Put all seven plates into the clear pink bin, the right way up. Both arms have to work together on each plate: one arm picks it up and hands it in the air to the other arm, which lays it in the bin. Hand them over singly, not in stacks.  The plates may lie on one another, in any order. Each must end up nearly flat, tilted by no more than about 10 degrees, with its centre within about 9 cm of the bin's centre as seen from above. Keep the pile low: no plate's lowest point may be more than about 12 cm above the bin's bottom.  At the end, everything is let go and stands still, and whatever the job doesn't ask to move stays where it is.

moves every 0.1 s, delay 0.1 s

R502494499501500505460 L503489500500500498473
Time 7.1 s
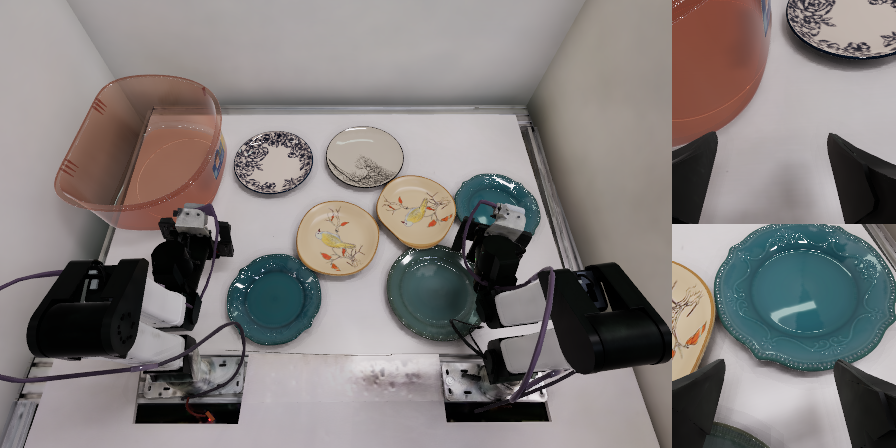C560 R592699360530531590595499469088 L431695363499521598600509499087

R504488499502501509460 L506477500500501496473
R505481499503501516460 L509462500500501493480
R506477499504501520486 L511453502500501491500
R503486500501500518491 L510471502495501492500
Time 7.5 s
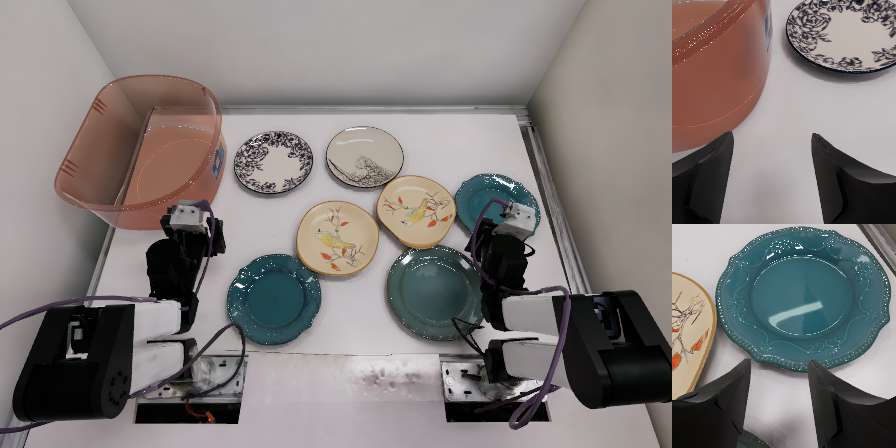C560 R594695359529530591594508467041 L432686363499517599600507499060

R500493500500499518500 L511482499490501491500
R498498499498498518500 L511486497488501490500
R500495499500499519500 L513476498490502490500
R501488502502500520500 L513459499495501489500
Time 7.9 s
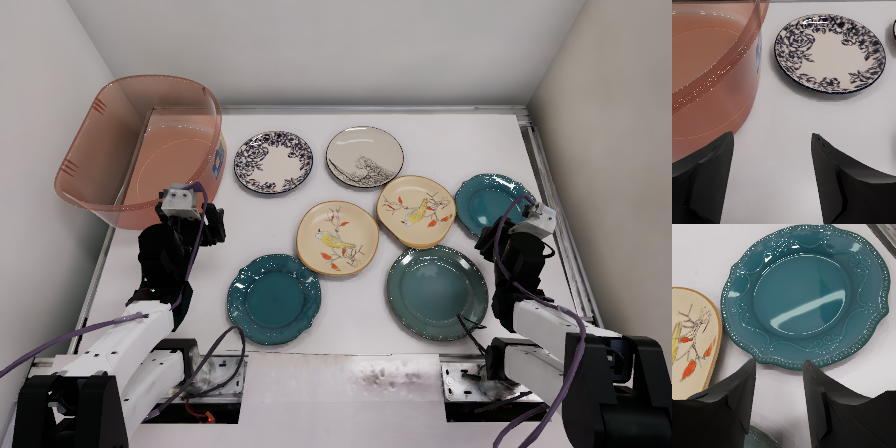C560 R597693358525535590591523465036 L435677363502521598600499498060

R501485504504500520500 L513454499497501489500
R500487503503499519500 L513462498495501490500
R501489502503500522500 L511465497495501490500
R502489502504500524500 L511465497495501491500
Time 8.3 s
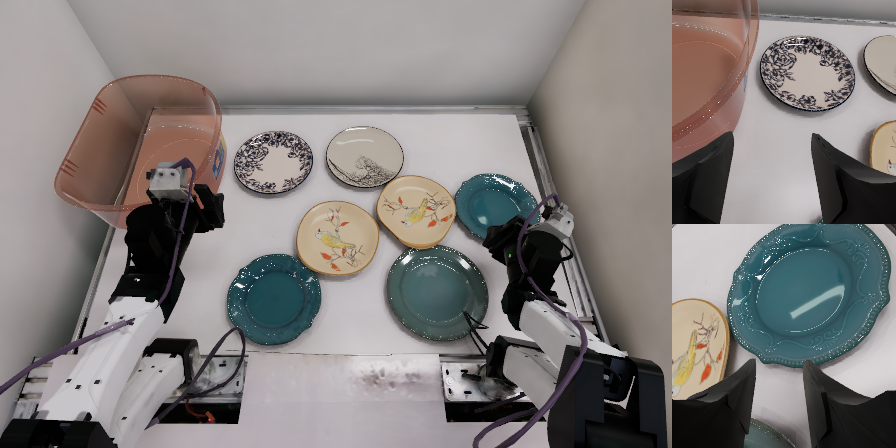C560 R599692357521538590584540463036 L438664364505522597599490497060

R503489503505501526500 L508473498497500493500
R503490503505500527500 L506481498499500495500
R502493503504500528500 L503491498500500497500
R502495504503500528500 L501492499
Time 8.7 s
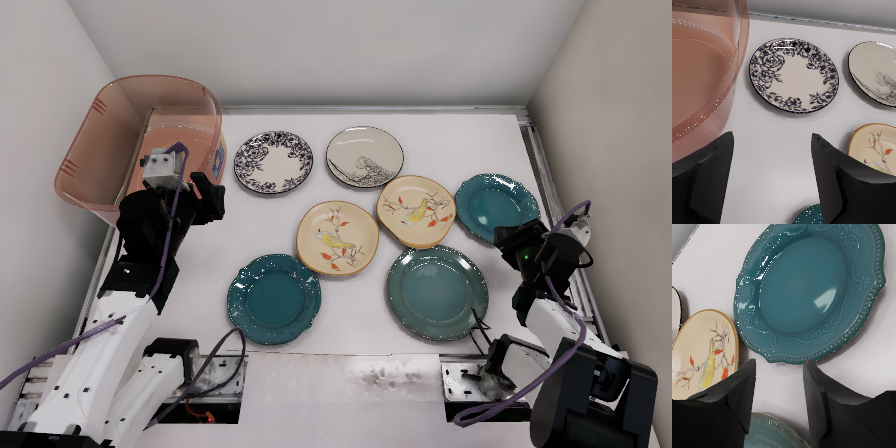C560 R602692355516542589568561459036 L441659363507526596599484497060

R502495504503500528500 L501489500
R503495504504501528500 L501488501
R504494504504501527500 L501487501
R505493505505502526500 L501488501
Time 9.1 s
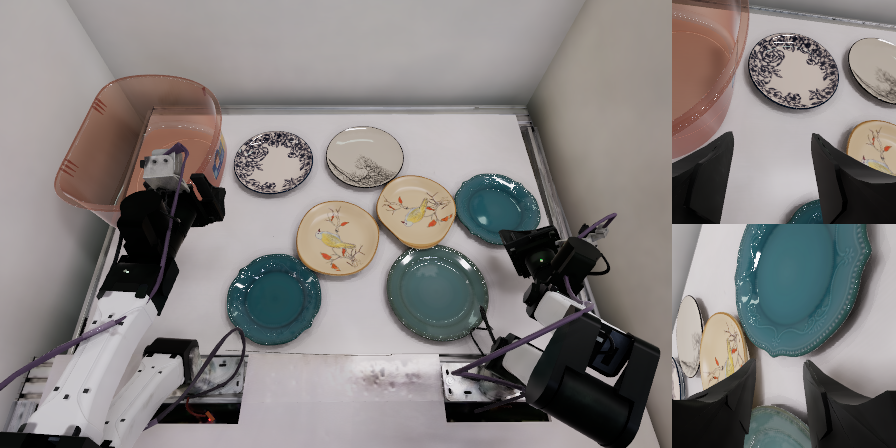C560 R604696354508548587545576454036 L441659363507526596598483497060

R506491507505502525500 L501490501
R507489507505502523500 L500495501
R506488508505501517500
R505488507505501515500
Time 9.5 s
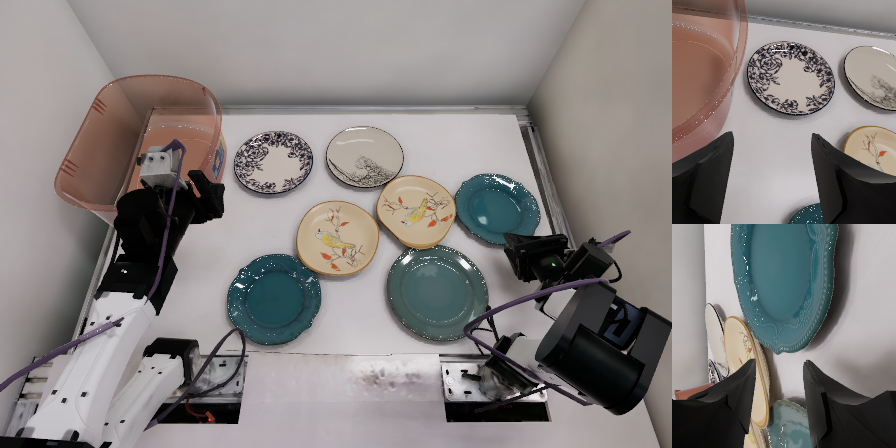C560 R606698353502550586524584451036 L441656363507524597598483497060

R505490506504501514500
R507491505504501514500
R508492505503502513500
R507492505503501513500
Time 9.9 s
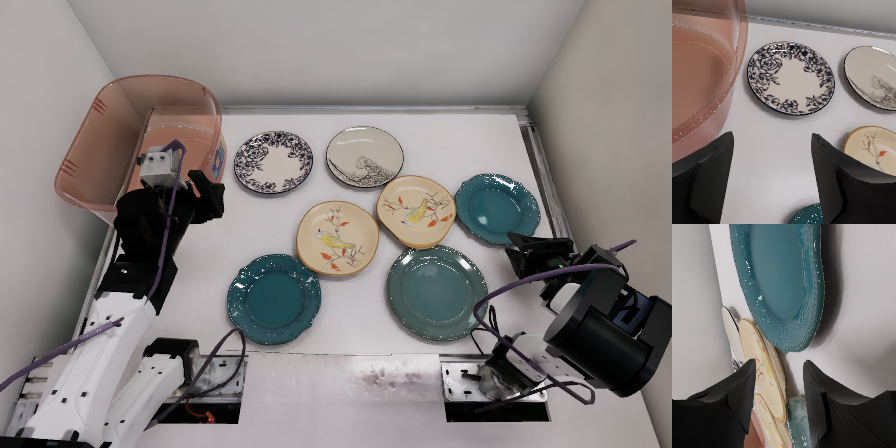C560 R607699353497550586509586450036 L441656363507524597598483497060

R505491505503500509500
R503491505503499505500
R501491504503499502500
R501492504503499501500
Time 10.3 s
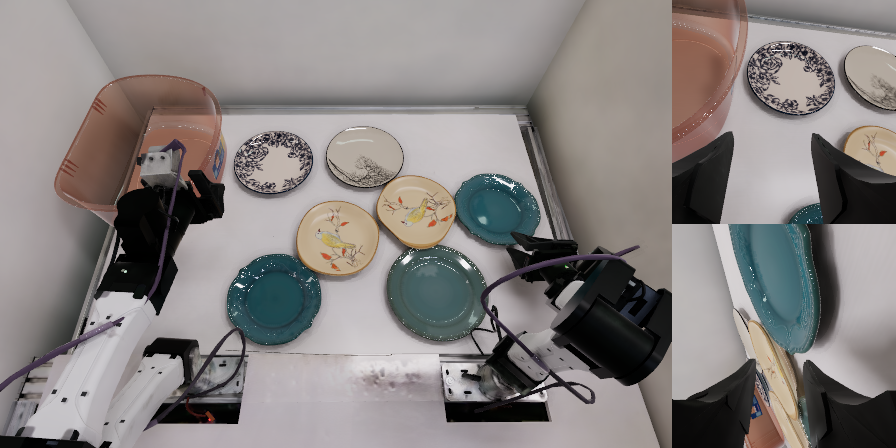C560 R609698354495550586500587450036 L441656363507524597598483497060

R501493504503499500500
R501493504503498500500
R502493504503498500500
R502494503
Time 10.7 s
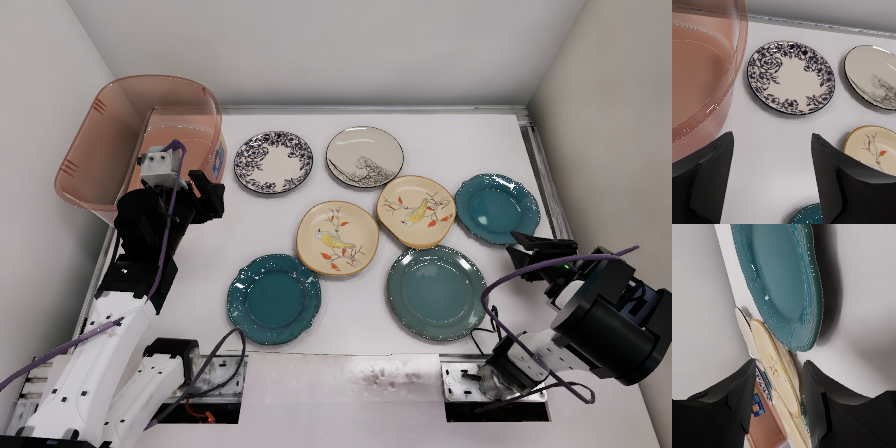C560 R608698354494549587499587451036 L441656363507524597598483497060

R502497502
hold
hold
hold
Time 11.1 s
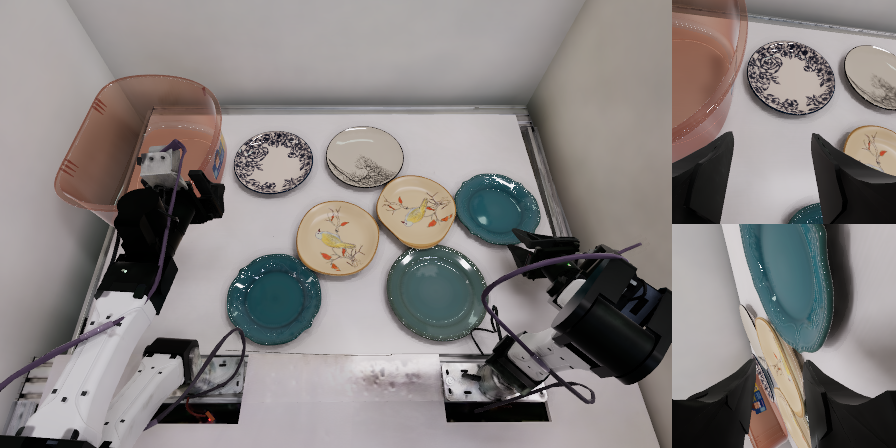C560 R609697355493547588500588452036 L441656363507524597598483497060

hold
hold
R501509500 L504500500499501495500
R501517501 L507500499498501491500
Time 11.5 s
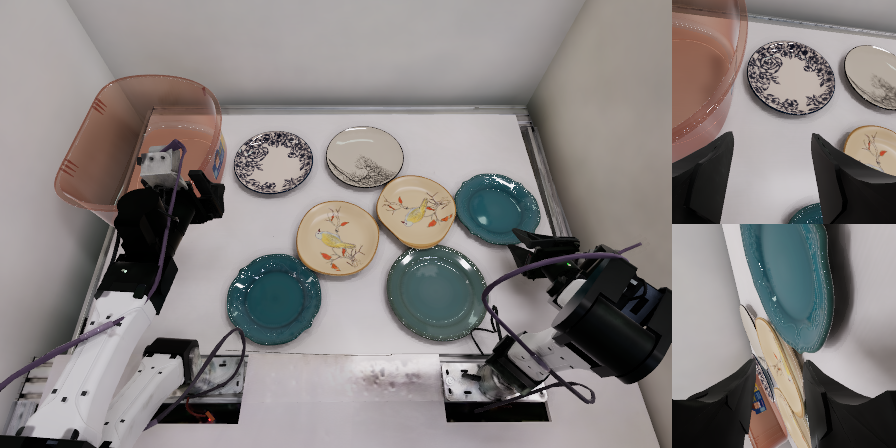C560 R609697355493547588500588453036 L441656363507524597598482497060

R501528501 L512500498496502484500
R500533501 L516499497495503479500
R500534500 L519500497493503475500
R501532501502501497500 L519503496491503473500
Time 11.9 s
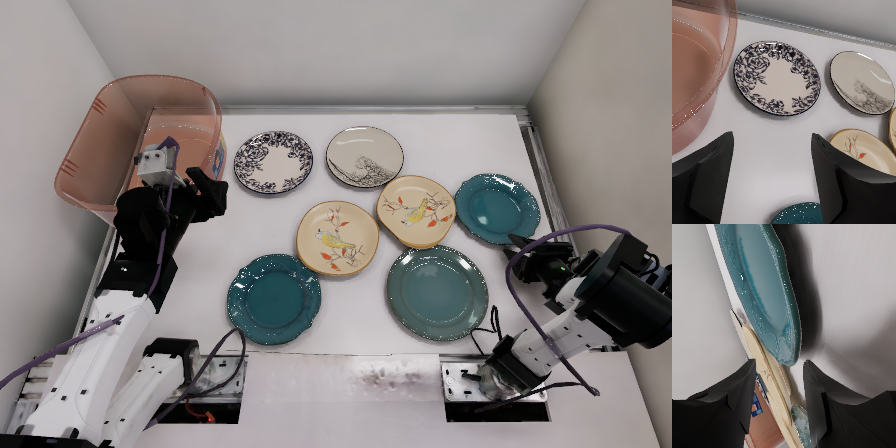C560 R609708355491550586497586450036 L444655363512524596595468496060

R502517505503501495500 L520505495490503473500
R502510507501502495500 L520506494489503472500
R501511508497503497500 L520505494489503472500
R500513513495504498500 L521504494488503472500
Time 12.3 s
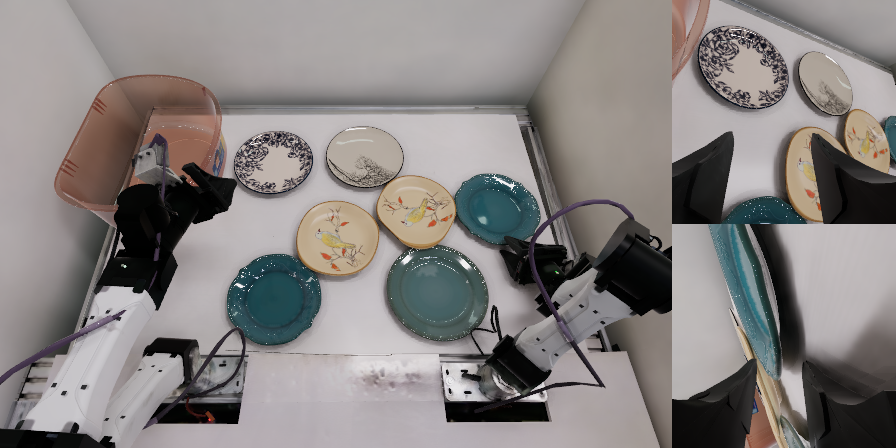C560 R609709357490543590500590456035 L449655363519527595585448498060

R500513517495504499500 L520504494487503472500
R500514517494504500500 L520503494487503472500
R500512514494505501500 L520503493486502473500
R501511511493505501500 L520503493486502473500
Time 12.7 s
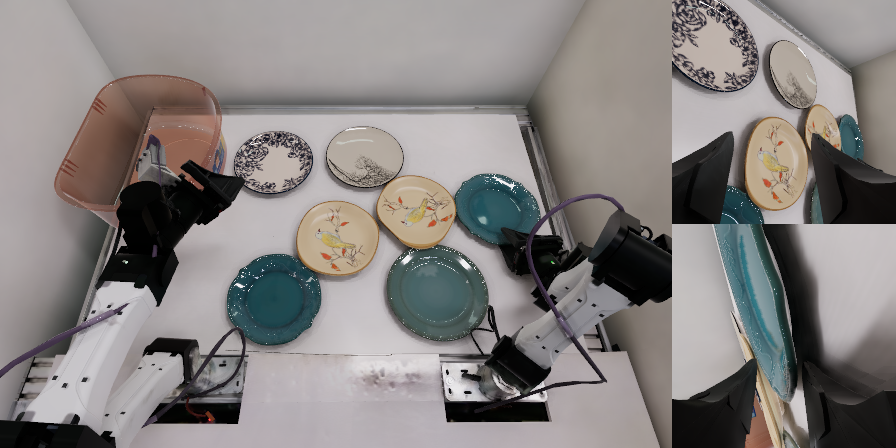C560 R609709364490542590503591458035 L454655362527529592570428502060

R500511505493505501500 L520503493485502474500
R500511501493504501500 L520503493485502475500
R500511497494504501500 L519503494486502478500
R500511497494504501500 L518503493488502480500
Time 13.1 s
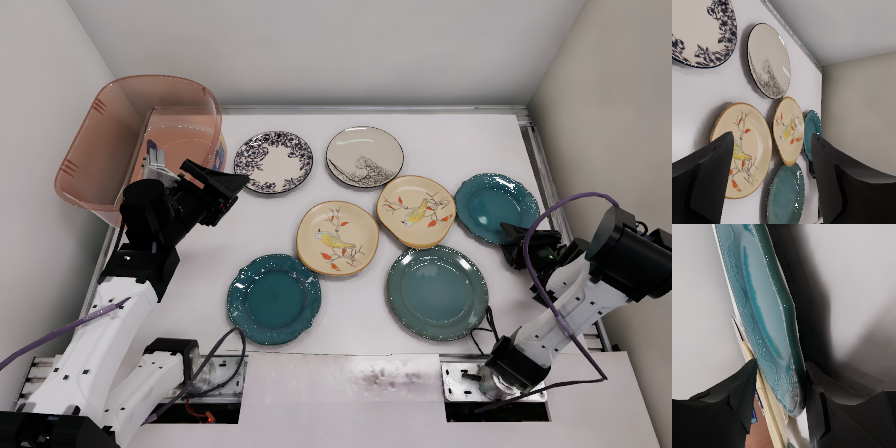C560 R609709366491543590502590457035 L458655362534532589551415511060

R500508497494504501464 L513503494491502486500
R500506497494503501464 L509503495493502491500
R500503498495502500477 L506504495495502495500
R498501498497501500493 L505504495496502497500
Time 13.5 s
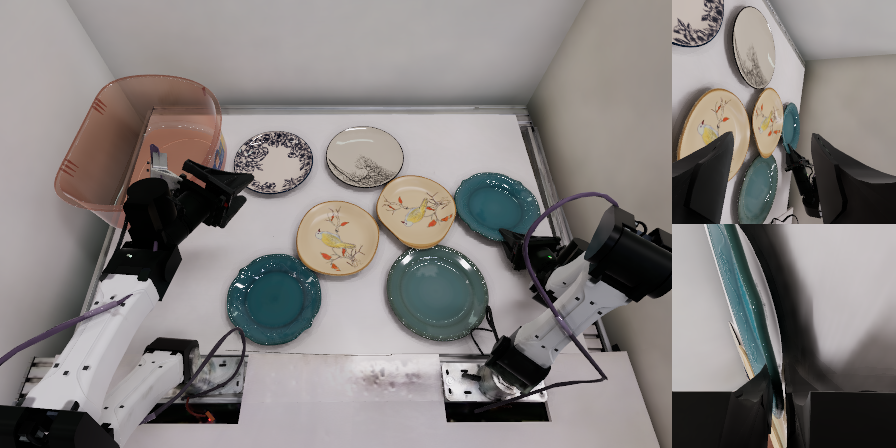C560 R610711366493545589500589455007 L461654361538533587540410517060

R498501498497501500493 L504503495497502498500
R498502498497501500494 L504504495497502499500
R498502498 L504504496498502499500
R498502498 L503503497
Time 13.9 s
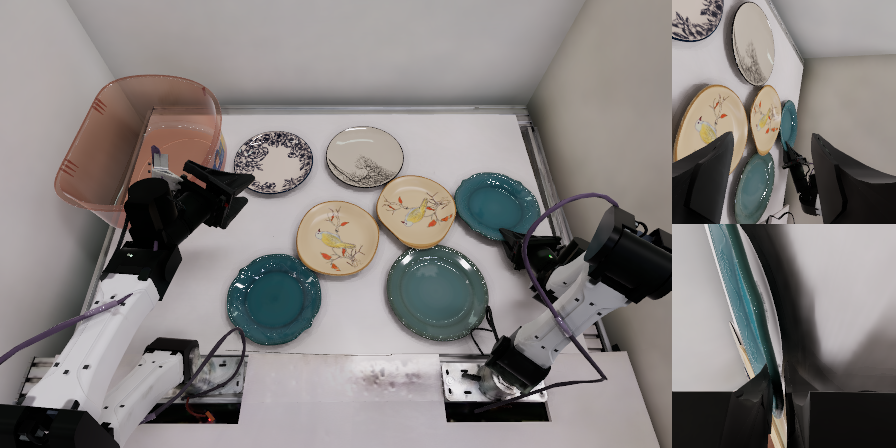C560 R610710366493546589500589454006 L462655361539534586538410518060

R497492498499501500494 L501501498
R495482498501500500494 L500502499
R493469498503499501494
R492459498505499501494
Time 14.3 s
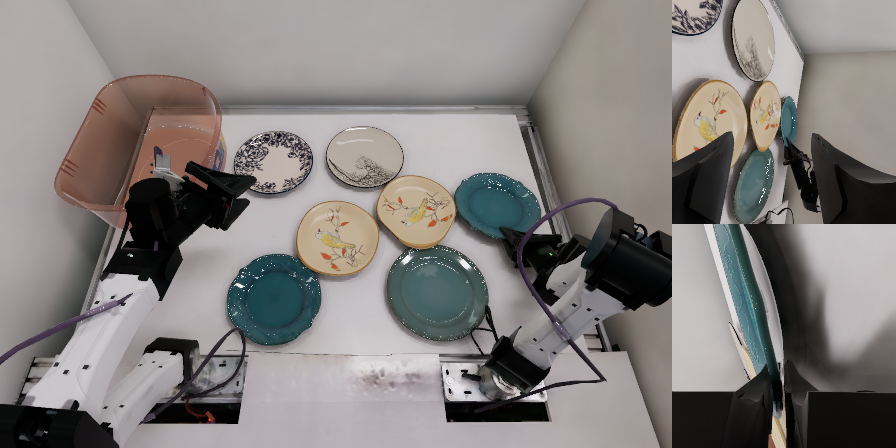C560 R609708366494548588500588452006 L462655360540534585538409519060

R492454502508498500494
R490445506512496499494
R489441508514495499494
R488440507514495500494
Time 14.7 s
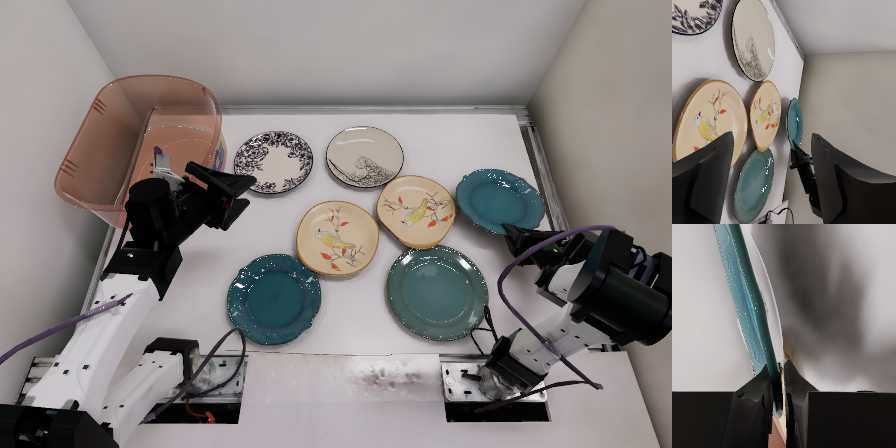C560 R607700364495548587499588452006 L462655360540534585538409519060

R483439508514494500494
R478438510514493500494
R477442511514492500494
R473447513513492500494
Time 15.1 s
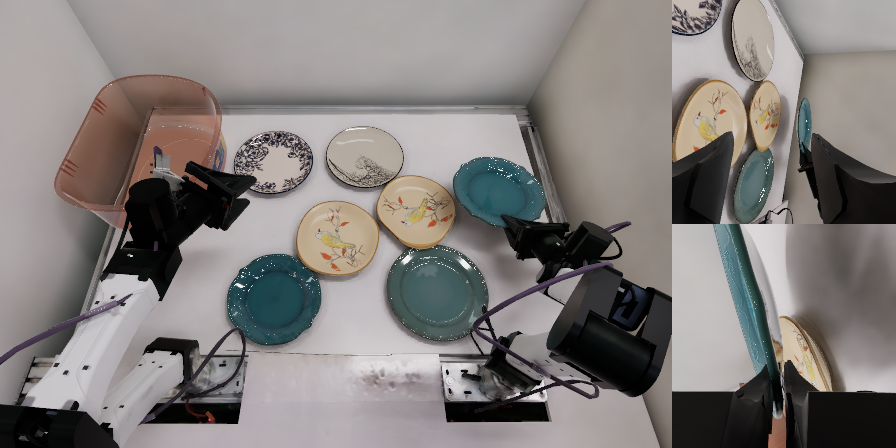C560 R601689364492545589499589455006 L462655360540534585538409518060

R470450515513492499494
R464455516513491499494
R460457516513490498494
R461459517514491498494
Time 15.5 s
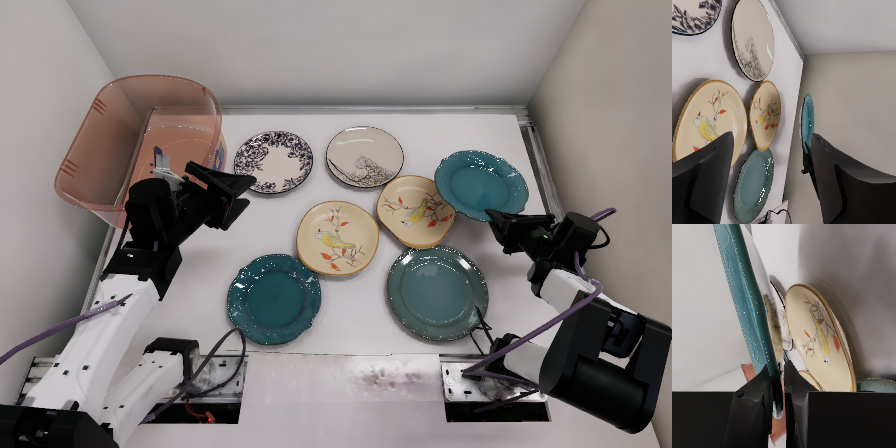C560 R590684364484545588501589455006 L462655360540534585538409518060

R462459517514492498494
R462457518515493499494
R462456519516493499494
R462454521516493500494
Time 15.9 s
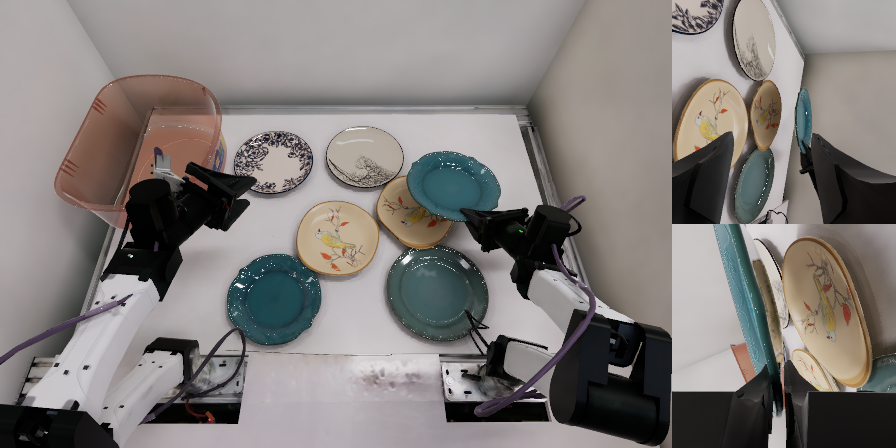C560 R574683364474547584507588453006 L462656360540535585538409519060

R462451522517494500494
R461449524518494501494
R460449524518494502494
R459450524517494503494
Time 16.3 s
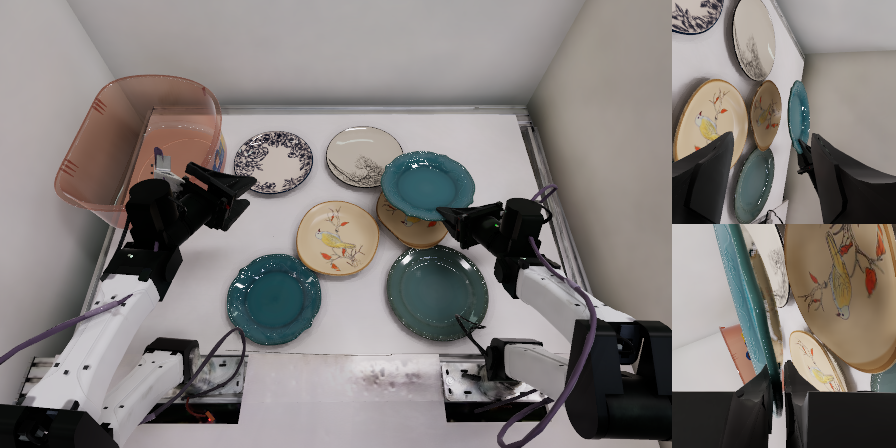C560 R561681365468548582513588454006 L462655360540534585538409519060

R459451524517494504494
R457453524516494505494
R456453524516494505494
R455451525516494506494
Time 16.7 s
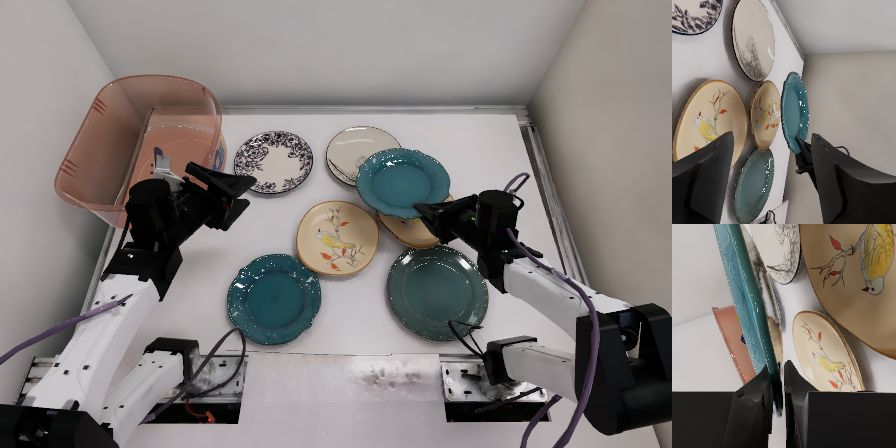C560 R549680365462548579518588455006 L462655360540534585538409518060

R454449526517494507494
R453448525517494508494
R452449525516494509494
R451448524516494509494
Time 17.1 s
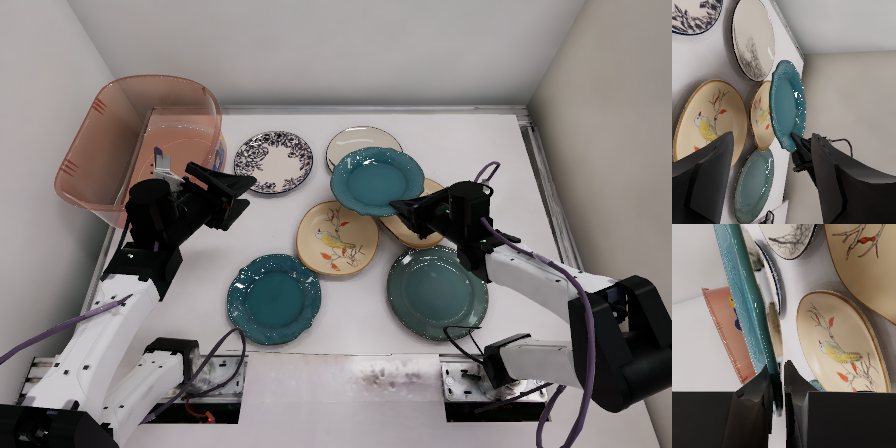C560 R536679367456549575523587456006 L462655360540534585538409518060

R450447525516494510494
R450447524516494510494
R449448523515494511494
R449449522515493511494
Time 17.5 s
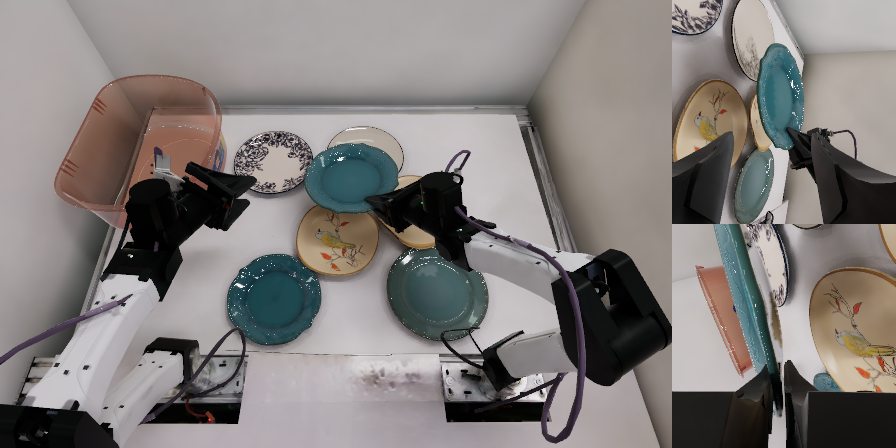C560 R523677369450549572527587459006 L462655360540534585538409518060

R448449522514493512494
R448448522514493512494
R450448521514494512494
R460450519514496512494
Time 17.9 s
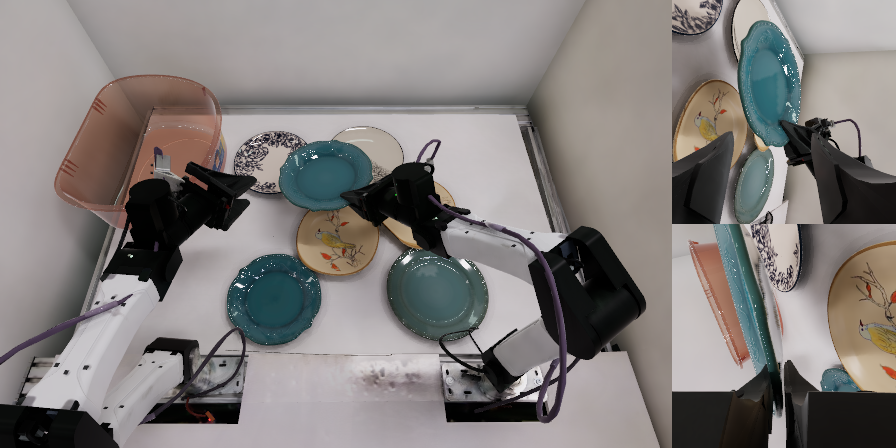C560 R509675370445549567530587461006 L462655360540534585538409518060

R465451518513496512494
R469452518513497513494
R470453519513497513494
R472453517513497513494
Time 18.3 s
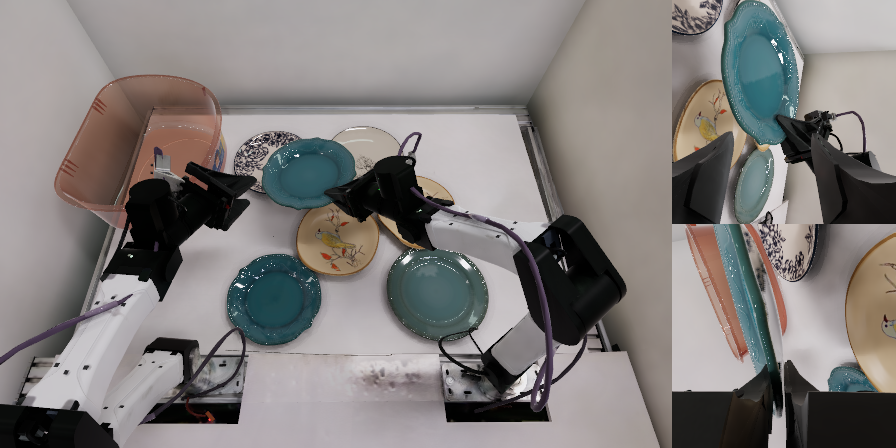C560 R501674371442549565532587463006 L462655360540534585538409518060

R474452516513497513494
R476451516513498513494
R476451516513498513494
R476451516513498514494
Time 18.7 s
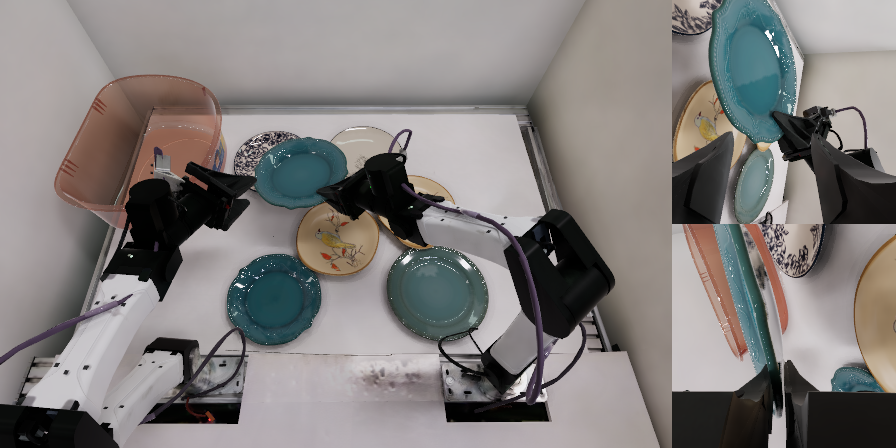C560 R497673372440549563533587464006 L462655360540534585538409518060

R476452516513498513494
R477453516513498513494
R480453516513498513494
R483453515513499514494
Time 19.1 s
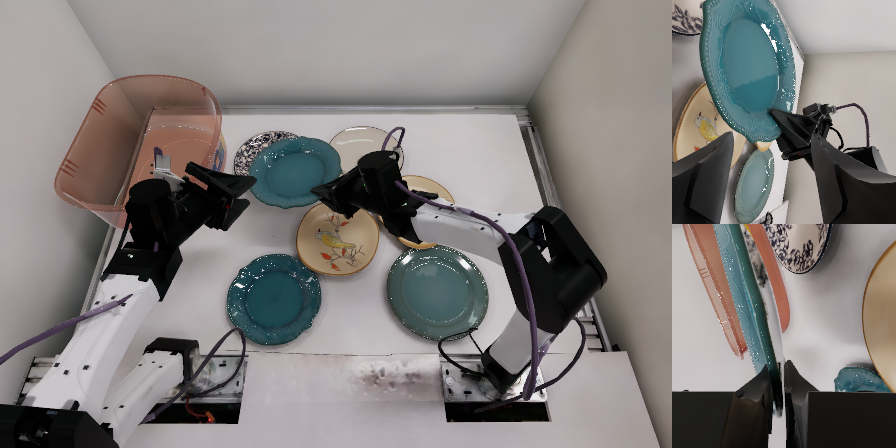C560 R494673372439549562534587464006 L462655360540534585538409518060

R485453515513499514494
R486453515513499514494
R486453515513499514494
R486453515513499514494
R486454514513499513494
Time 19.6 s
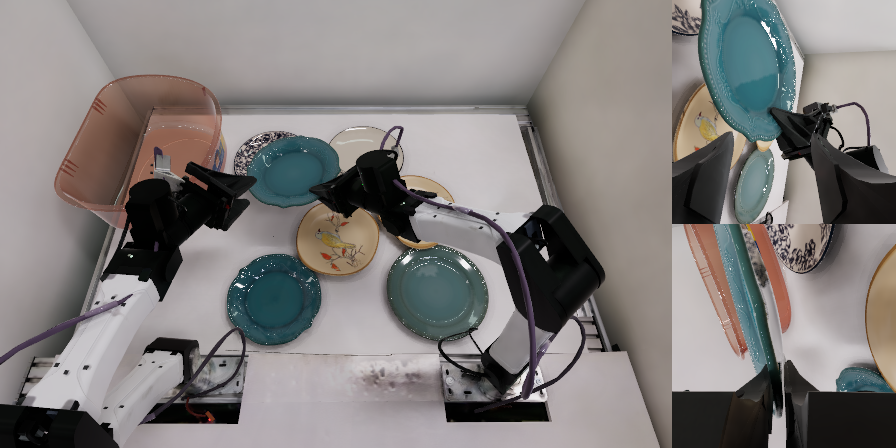C560 R494672373439549563533587464006 L462655360540534585538409518060

R488458512512499512494
R491465510511499511494
R493473507509499509494
R495480505507499507494
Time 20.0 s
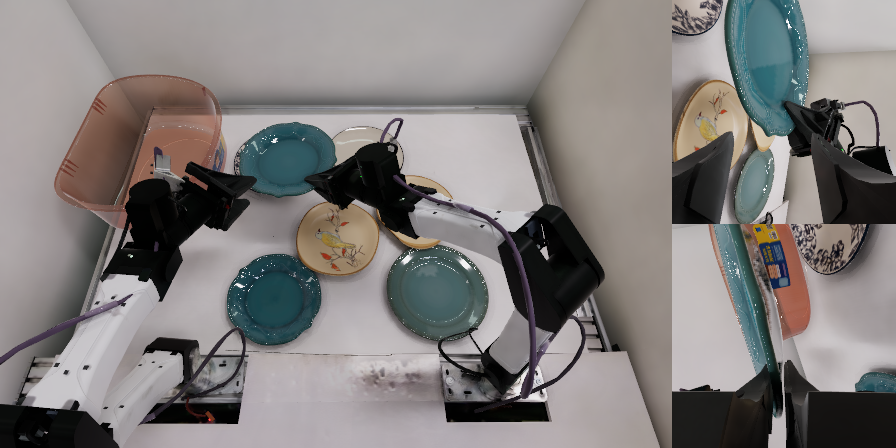C560 R491666375436542565528591469006 L462655360540534585538409518060

R496484503506500505494
R497488503505500504494
R499492502504500502494
R500496502
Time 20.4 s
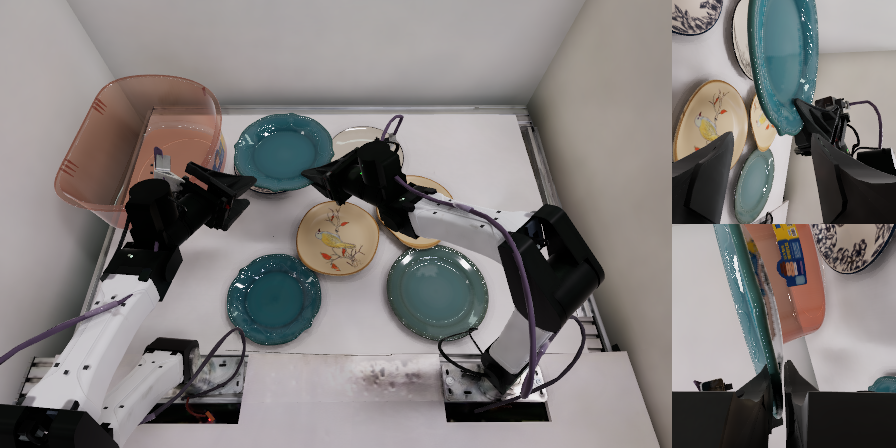C560 R490662376434535566523594474006 L462655360540534585538409518060

hold
R501503499
R501504499
R501503500
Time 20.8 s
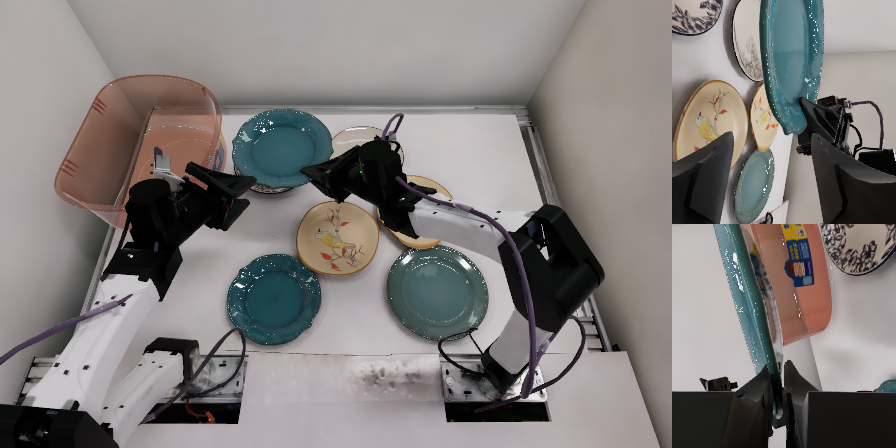C560 R490661376434534567523594475006 L462655360540534585538409518060

R501503500
R501503500
R501503499
R501503499
R501503499
R501503499 L504502505499499497500
R501503499 L509504511498497493500
R501503499 L512506517497496490500
R501503499 L514507522496495487500
R501503499 L512504525497494486500
R501503499 L511501526498493486500
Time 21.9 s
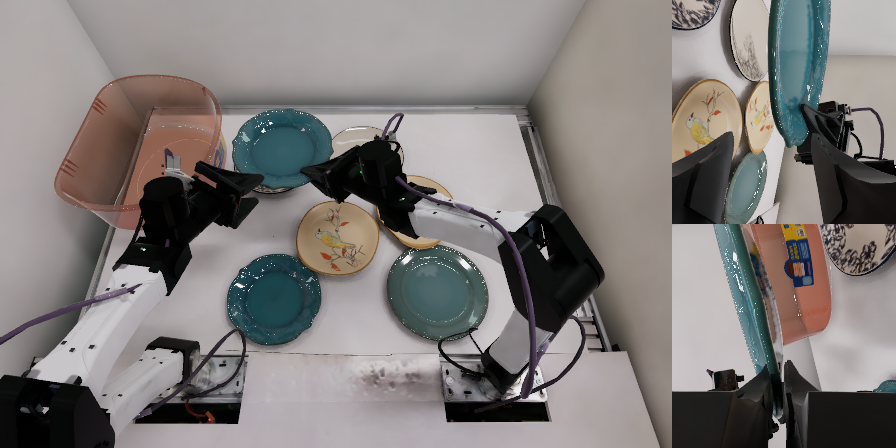C560 R490661376434534567523594475006 L466659364541535584532408523060

R501503499 L510499524498494487500
R501503499 L508498522498495488500
R500503499 L505495516499496491500
R501502499 L503491511501497493500
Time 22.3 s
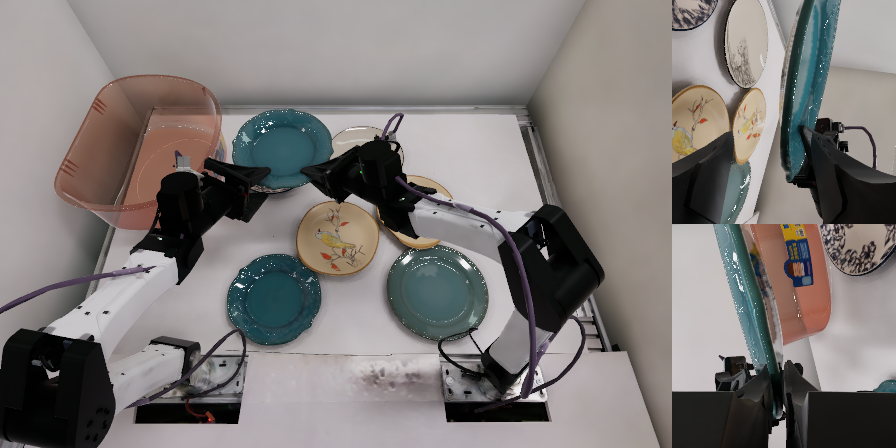C560 R490661376434534567523594475006 L468663371540535585522407529060

R501502499 L503487507502498495460
L503488506502499496460
L502490505502499497460
L502491504501499497478
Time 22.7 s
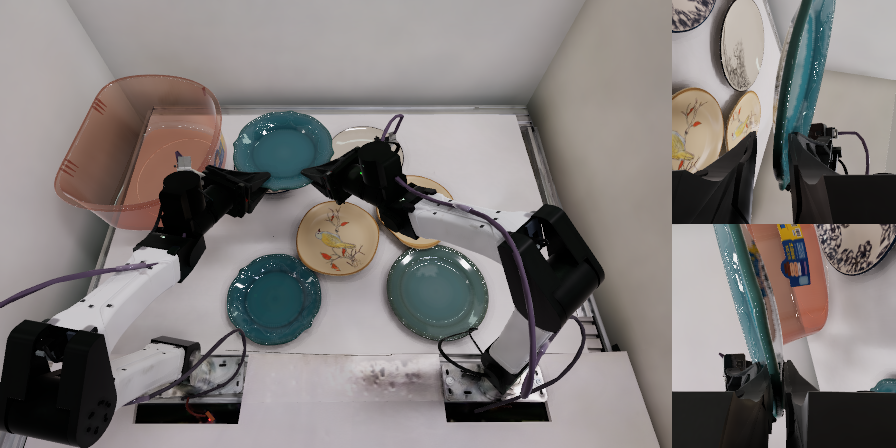C560 R490662376434535566524594474006 L468662371539534585519406528017

R499498500 L502492504501500498483
R499498500 L502493503501500499494
R500497501 L501493503502500499494
R500498501 L501493502502500500494
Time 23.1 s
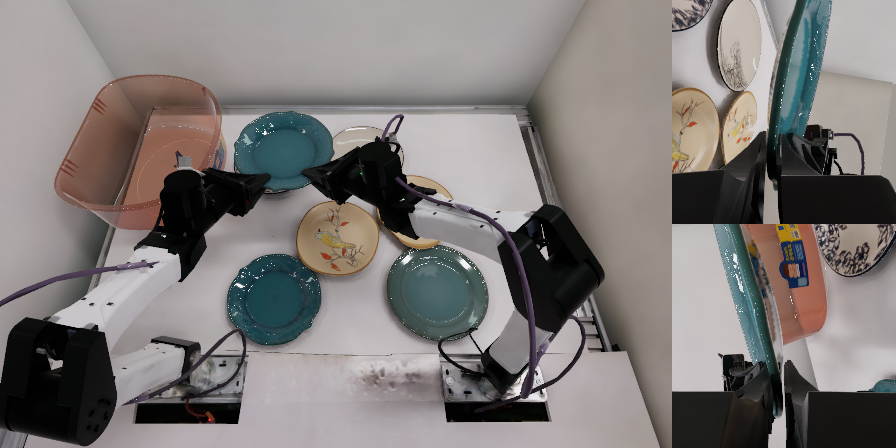C560 R490662376434535567524594474006 L469661372539534586517406529006

R500498501500500501540 L501491502
R499498499500500501540 L501490502
R499500499499500500540 L501488501503500499495
R501508498496500498540 L501479502507501498495
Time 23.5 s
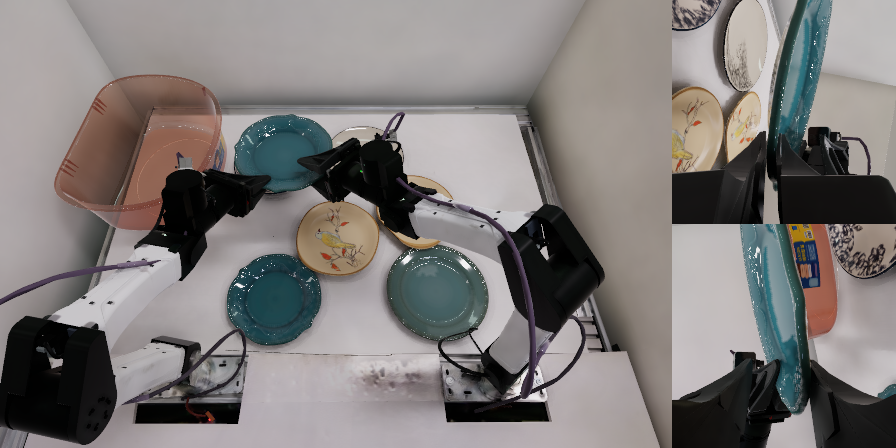C560 R490659377433531568521595478044 L469663372538537585518407532006

R502509498496501497537 L501477503508501498495
R502509498496500497524 L501475504509501498495
R508506492497500497500 L501473504510501498495
R514503486497500497500 L501473504510501498495
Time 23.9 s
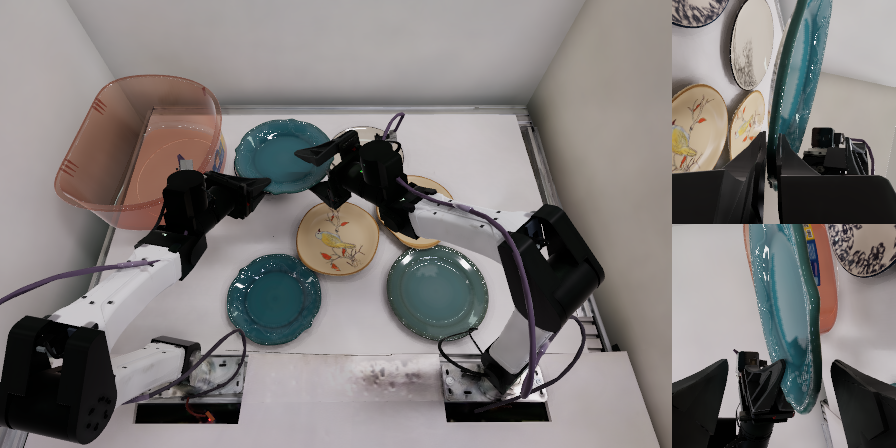C560 R490660376433532567521595476083 L468664371538539584518408535006

R522498478498500498500 L501472505510501498495
R528499471497500498500 L501472505510501498495
R531503467497500497500 L502473505510501498495
R533506468496500496500 L502476503509501498495
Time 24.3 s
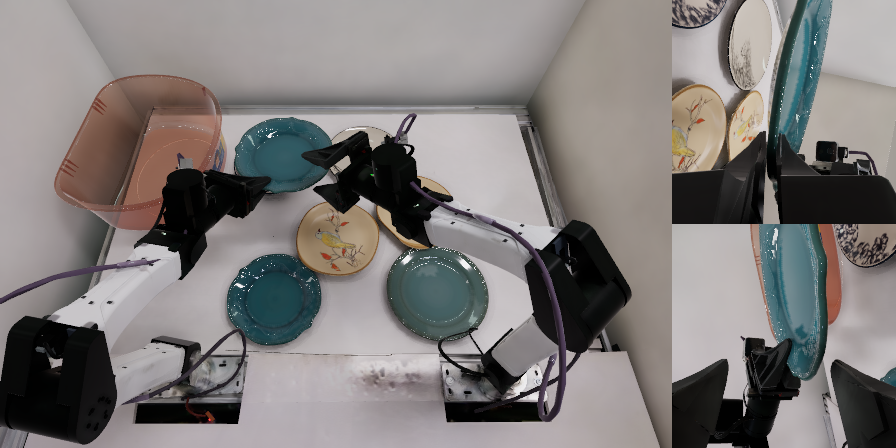C560 R496653369432529568519596479083 L469662372538538584518407533006

R535510470495500496500 L495479504508500498495
R536513471495500495500 L487482507506498499495
R538523478494500494500 L476484512503495499495
R540533484493499493500 L466487516501492500495
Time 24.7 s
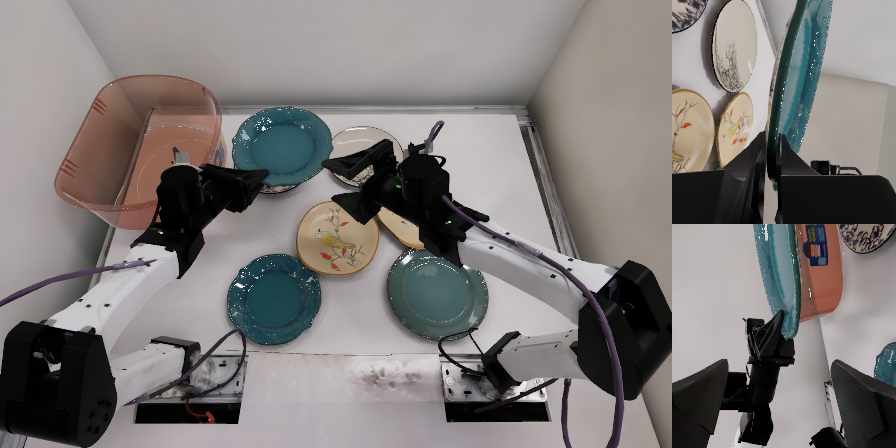C560 R505648361432527568518596479083 L467658373538533586517406528006

R540543493492499491494 L461491518499491500495
R539550497491498490494 L460498517497491500495
R537550498491496491492 L461507516494492500495
R536548496492495492500 L462514517492493500495
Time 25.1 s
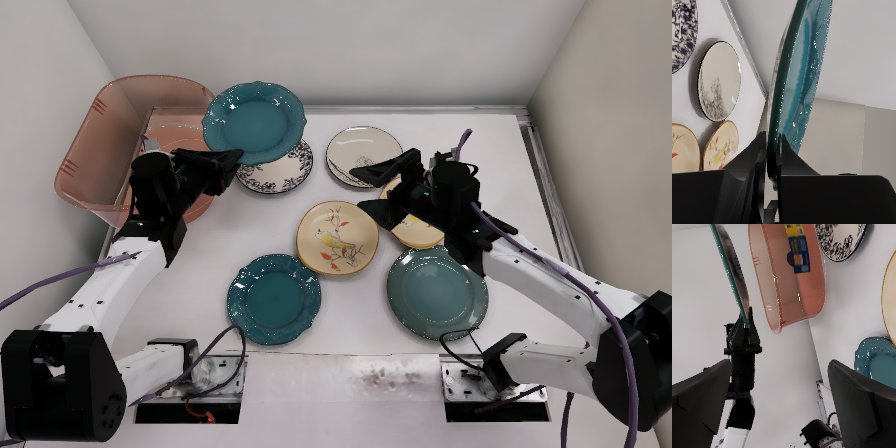C560 R518654360435532569520595475077 L454650379529526592513404524006

R536546495493494492494 L462518517490493500495
R534544494494494493500 L461518517490492500495
R534542494494493493493 L461517517491492499495
R534543493494493493495 L461516517492492499495
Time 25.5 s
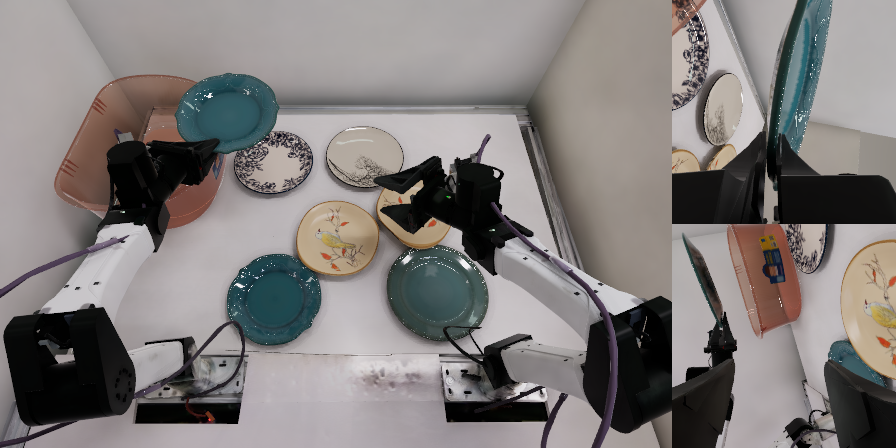C560 R530662362436537567524593471071 L442649386519529594510404528006

R534543493493493494493 L460517517492492499495
R533548492492493494500 L460518517492492499495
R533551492490493494494 L460518517492492498495
R533551491490493494500 L460517517492491498495
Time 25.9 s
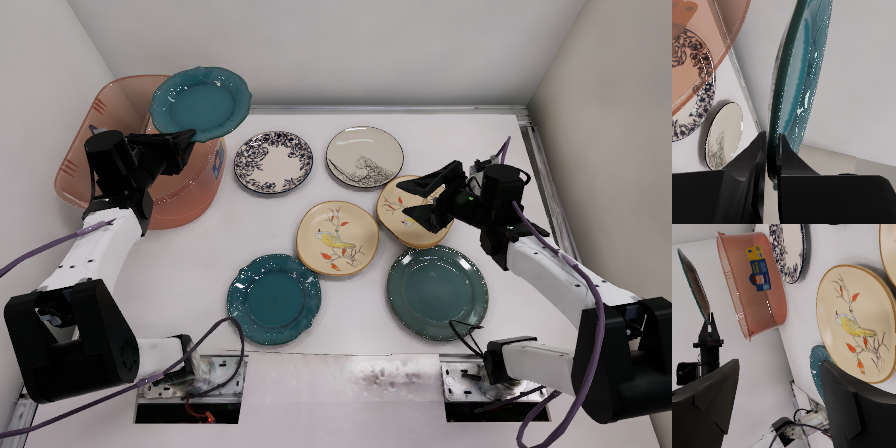C560 R543669365437541566528591470063 L427649392509531595507405530006

R533548491491493495493 L460517517492491497495
R532547490491492495495 L460517516492491497495
R532545489491492496493 L459519517492490497495
R531543490491492496500 L458521517491490497495
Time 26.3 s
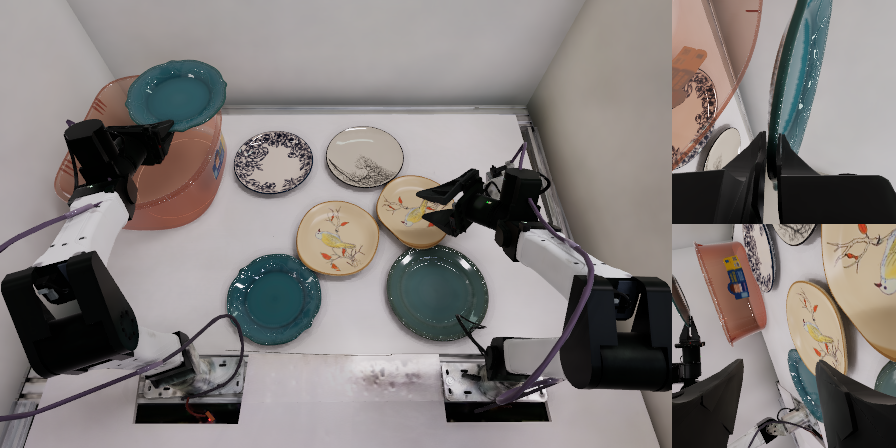C560 R554678366438546563532589467057 L416649398501532595504405532006

R531538492493492496494 L458528516489489496495
R531534494494492497500 L458533516486488496495
R530534493494492497494 L463544513483487495495
R528534491494493498500 L468552511479487494495
